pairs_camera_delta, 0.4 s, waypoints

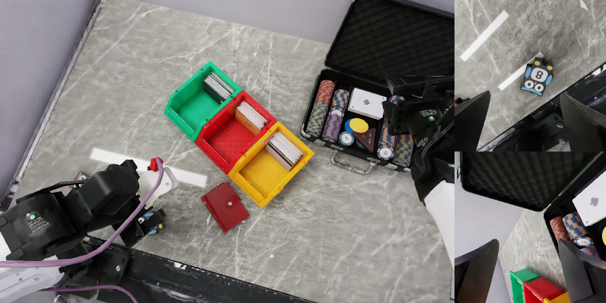R 358 -129 635, 14 -74 65, 31 66 69, 75. L -185 118 631, 38 0 93, 56 80 -23, 85. Camera 766, 0 -27 -96

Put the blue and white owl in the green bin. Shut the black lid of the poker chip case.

R: position x=+48 y=-74 z=-23 rotation rx=+10.6 ry=-5.7 rz=+12.1 grip=-1 | L: position x=+3 y=+24 z=+6 rotation rx=-2.0 ry=-0.9 rz=+15.5
